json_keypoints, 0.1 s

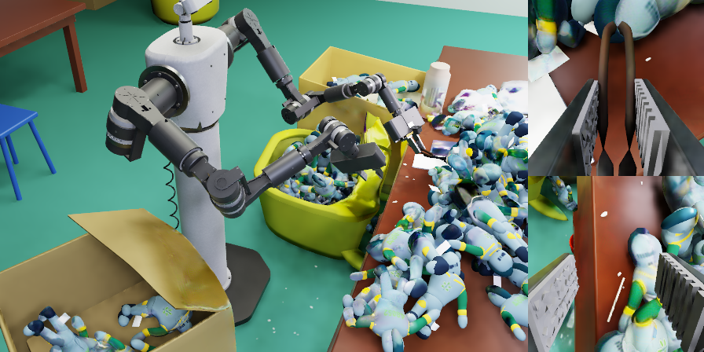R 669 -119 822, 43 47 -77, 89 -9 44, 46. L 784 201 756, 65 -31 -69, -51 -85 -10, 19. Camera 824 -1538 1767, -28 78 -56, 94 34 0
{"right": {"points": [618.0, -175.7, 914.6, 639.8, -116.1, 807.5, 698.7, -122.0, 836.5]}, "left": {"points": [706.3, 237.9, 839.6, 774.1, 183.8, 754.3, 794.2, 217.2, 758.1]}}

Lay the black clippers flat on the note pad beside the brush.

{"right": {"points": [619.7, -173.0, 914.5, 641.9, -113.6, 807.7, 699.2, -119.4, 835.5]}, "left": {"points": [712.9, 262.6, 819.5, 789.1, 225.1, 732.9, 799.4, 258.4, 734.6]}}
